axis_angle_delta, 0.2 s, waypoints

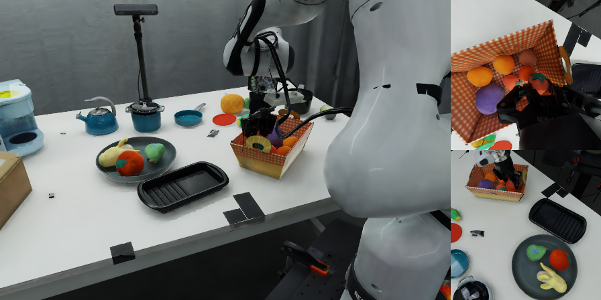R 490 -361 77, -8 20 -98, 16 97 18, 42. Camera -34 416 602, 56 -66 -50, -77 -64 0

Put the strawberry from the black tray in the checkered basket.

position: 1.4 -0.1 -2.0; rotation: 0.51 -0.73 0.46 2.5; gripper: 0.2
